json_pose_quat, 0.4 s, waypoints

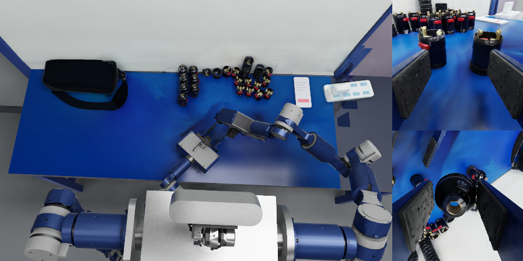R 404 -52 179, 40 47 -79, 17 81 57, 40. L 404 -52 38, 74 -64 -22, -65 -76 0, 54. Camera 1 37 1297, 30 0 -95, 5 -100 1
{"right": {"position": [0.404, -0.052, 0.179], "rotation": [0.171, 0.144, 0.935, 0.277], "gripper": 0.040}, "left": {"position": [0.404, -0.052, 0.038], "rotation": [0.218, 0.731, -0.271, 0.587], "gripper": 0.054}}

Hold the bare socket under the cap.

{"right": {"gripper": 0.000}, "left": {"position": [0.425, -0.029, 0.038], "rotation": [0.206, 0.737, -0.254, 0.592]}}
